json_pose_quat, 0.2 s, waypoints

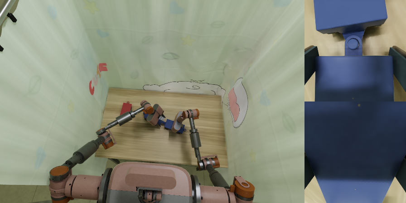R 471 -145 36, 4 15 -99, -96 27 0, 72. L 499 -47 46, -8 -46 -88, -91 39 -11, 74. Camera 24 -4 1399, 43 3 -90, 8 -100 1
{"right": {"position": [0.471, -0.145, 0.036], "rotation": [0.061, -0.602, 0.795, 0.049], "gripper": 0.072}, "left": {"position": [0.499, -0.047, 0.046], "rotation": [0.165, 0.525, -0.816, 0.176], "gripper": 0.074}}

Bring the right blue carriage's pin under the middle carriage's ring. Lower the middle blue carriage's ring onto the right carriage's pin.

{"right": {"gripper": 0.055}, "left": {"position": [0.499, -0.047, 0.043], "rotation": [0.166, 0.524, -0.816, 0.177], "gripper": 0.055}}
